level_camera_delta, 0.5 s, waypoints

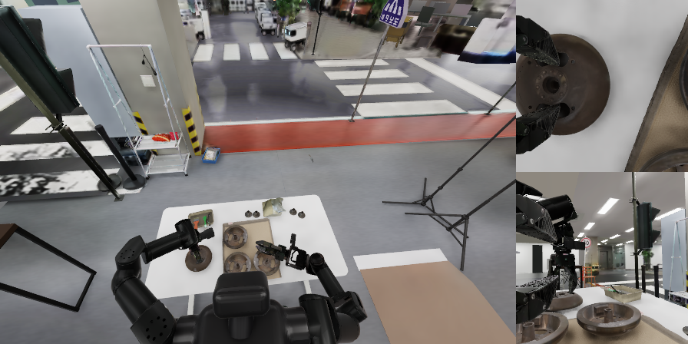R -2 1098 476, -95 -1 32, -1 100 0, 47. L -357 1236 466, -1 100 -3, 49 -2 -87, 57. Camera 1278, 0 73 69, 100 0 0

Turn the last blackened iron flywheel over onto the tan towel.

R500499501500500500499 L559420512482476477459
